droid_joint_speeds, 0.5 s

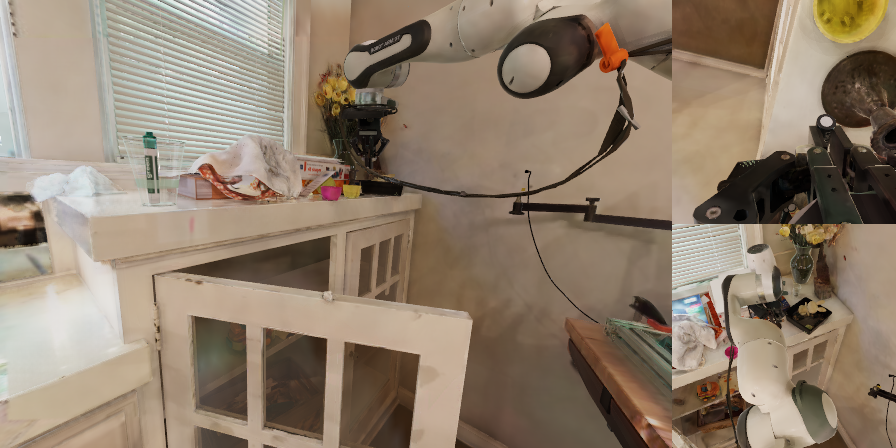R joints -9 53 -41 -45 22 97 56, 686 -397 105, -1 -20 -98, 100 -1 -1, 13. Camera 394 490 73, 41 -90 -18, -91 -42 5

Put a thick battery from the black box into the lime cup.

[-0.08, 0.02, 0.24, -0.04, 0.25, 0.00, 0.17, 1.00]
